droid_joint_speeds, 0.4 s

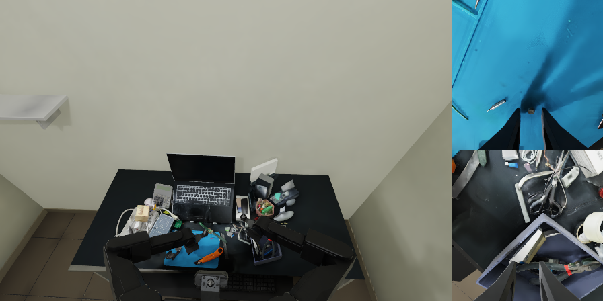R joints -63 46 86 -107 -69 -9 71, 399 -163 148, 11 14 -98, 80 -61 0, 22. L joints 53 -39 -92 94 59 4 -67, 365 173 18, 0 0 -100, -85 -53 0, 20. Camera -55 -61 1257, 69 5 -72, 5 -100 -2

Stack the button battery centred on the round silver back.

[0.00, 0.00, 0.00, 0.00, 0.00, 0.00, 0.00, 0.78, -0.02, 0.02, -0.01, -0.03, -0.01, 0.00, 0.03, 0.79]
